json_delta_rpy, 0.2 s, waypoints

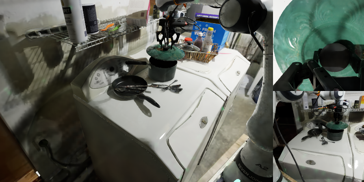R 661 -197 195, -1 1 -100, 70 71 0, 54. Camera 14 523 541, 65 -49 -58, -60 -80 1

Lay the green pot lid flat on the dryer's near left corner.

{"arm": {"position": {"x": -5.8, "y": 11.3, "z": -0.4}, "rotation": {"roll": -0.1, "pitch": -0.2, "yaw": -0.2}, "grip": 0.16}}
